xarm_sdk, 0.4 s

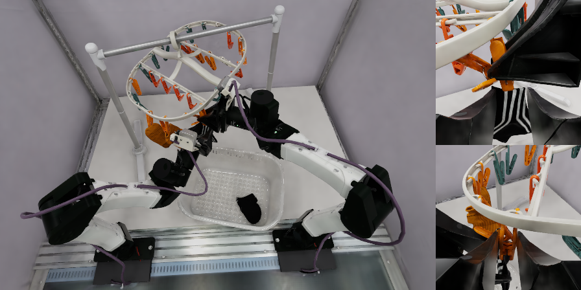R 310 7 338, 44 90 -2, 90 -44 -1, 19. L 295 7 298, 83 -43 36, -46 -89 -1, 36. Camera -174 -26 881, 56 -1 -83, -5 -100 -3
right.set_servo_cartesian([309.9, 7.0, 337.7, -153.8, -88.5, 37.9])
right.set_gripper_position(177)
left.set_servo_cartesian([295.3, 7.3, 298.5, -1.7, -69.1, 154.4])
left.set_gripper_position(346)

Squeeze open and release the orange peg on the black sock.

right.set_servo_cartesian([309.7, 7.1, 337.6, -153.1, -88.5, 37.2])
right.set_gripper_position(0)
left.set_servo_cartesian([295.7, 7.5, 309.9, -1.7, -69.4, 154.5])
left.set_gripper_position(0)
